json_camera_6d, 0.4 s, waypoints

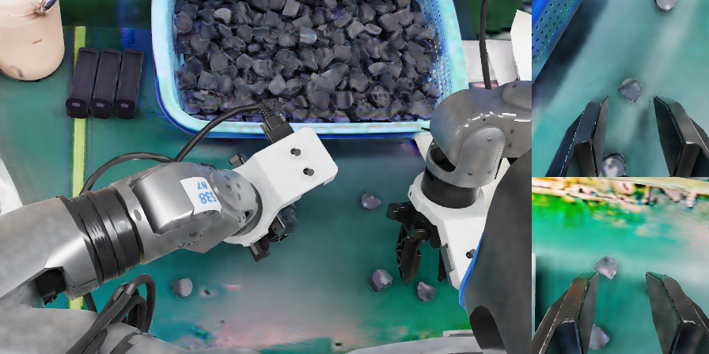R 153 93 732, -7 78 62, -97 9 -23, 33. L 12 30 740, 36 4 93, 51 83 -23, 33. Camera 718, 18 -35 -92
{"right": {"position": [0.153, 0.093, 0.732], "rotation": [0.233, 0.618, -0.751, -0.970, 0.092, -0.226], "gripper": 0.033}, "left": {"position": [0.012, 0.030, 0.740], "rotation": [0.778, -0.563, -0.278, 0.514, 0.825, -0.234], "gripper": 0.033}}

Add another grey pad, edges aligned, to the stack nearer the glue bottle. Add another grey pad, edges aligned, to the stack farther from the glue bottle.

{"right": {"position": [0.162, 0.101, 0.742], "rotation": [0.434, 0.585, -0.685, -0.899, 0.322, -0.295], "gripper": 0.033}, "left": {"position": [0.021, 0.025, 0.745], "rotation": [0.830, -0.478, -0.287, 0.411, 0.872, -0.266], "gripper": 0.034}}
